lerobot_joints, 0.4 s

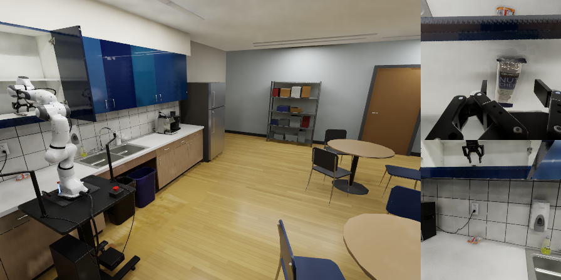R joints 20 -11 -22 -90 -2 111 -6, 605 -48 685, 51 1 -86, 0 100 0, 70. Camera -1728 795 970, 43 -85 -29, -89 -45 0
{"j1.pos": 20.3, "j2.pos": -10.6, "j3.pos": -22.4, "j4.pos": -90.1, "j5.pos": -2.2, "j6.pos": 111.3, "j7.pos": -5.8, "grip.pos": 80}

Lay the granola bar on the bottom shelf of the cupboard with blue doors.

{"j1.pos": 19.2, "j2.pos": -25.8, "j3.pos": -17.3, "j4.pos": -97.8, "j5.pos": -8.6, "j6.pos": 103.8, "j7.pos": -1.5, "grip.pos": 80}
